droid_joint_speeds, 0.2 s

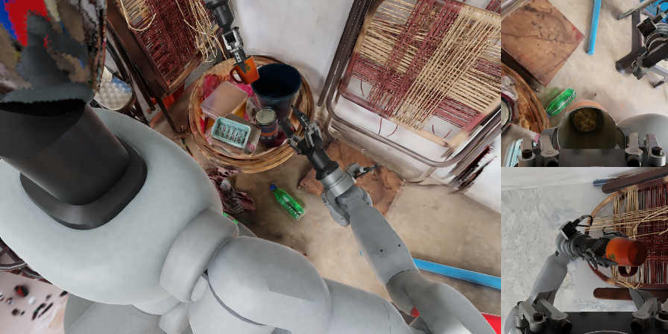R joints -14 37 -54 89 130 -29 -60, 436 -20 524, 22 89 40, 9 39 -92, 86. L joints 110 61 -44 -73 -104 27 72, 505 172 531, -16 -60 -78, -73 -46 51, 63. Camera -28 -249 1122, 40 30 -86, 60 -80 0

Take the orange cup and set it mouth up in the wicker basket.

[0.00, -0.01, -0.01, -0.01, -0.02, -0.01, -0.03, 0.10, 0.01, 0.09, 0.11, 0.08, 0.05, 0.04, -0.05, 0.77]
